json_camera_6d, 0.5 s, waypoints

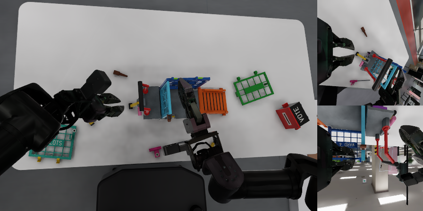R 73 -76 719, -31 -95 9, 17 -15 -97, 8. L -135 -3 785, 46 -4 89, 57 78 -26, 20. Camera 843, 18 -16 -97
{"right": {"position": [0.073, -0.076, 0.719], "rotation": [-0.934, 0.287, -0.212, 0.173, -0.154, -0.973], "gripper": 0.008}, "left": {"position": [-0.135, -0.003, 0.785], "rotation": [0.681, -0.625, -0.382, 0.568, 0.780, -0.263], "gripper": 0.020}}

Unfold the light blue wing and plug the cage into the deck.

{"right": {"position": [0.070, -0.074, 0.729], "rotation": [-0.934, 0.285, -0.215, 0.176, -0.157, -0.972], "gripper": 0.000}, "left": {"position": [-0.135, -0.003, 0.785], "rotation": [0.681, -0.624, -0.382, 0.568, 0.780, -0.263], "gripper": 0.020}}
